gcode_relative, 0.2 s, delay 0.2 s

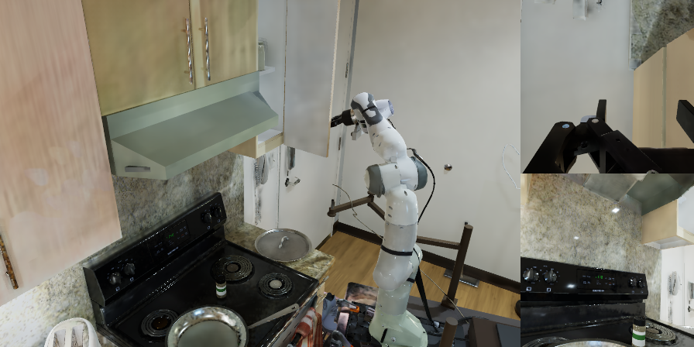R 416 -595 698, 89 -23 -39, 24 97 -2, 69. Camera 81 1318 1340, 30 -85 -43, -94 -33 0

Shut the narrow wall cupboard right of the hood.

G91 G1 X30.0 Y33.1 Z0.0 A0.0 B0.2 C-0.1 S69.6
